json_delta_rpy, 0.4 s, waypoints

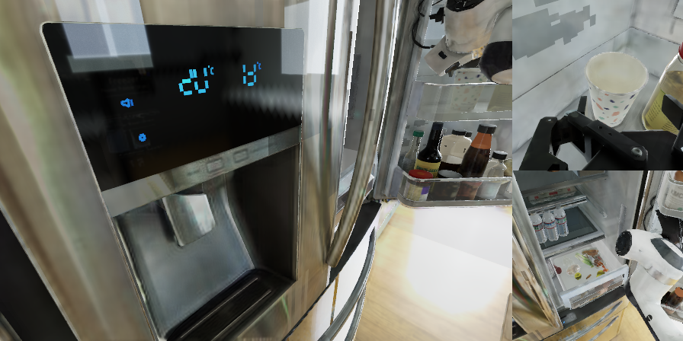R 395 -393 415, 1 -88 -48, -100 -2 2, 88. Camera 272 547 497, 67 -61 -43, -69 -72 -5

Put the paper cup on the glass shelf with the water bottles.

{"arm": {"position": {"x": 16.6, "y": -51.4, "z": -21.2}, "rotation": {"roll": 2.7, "pitch": -1.3, "yaw": -2.7}}}
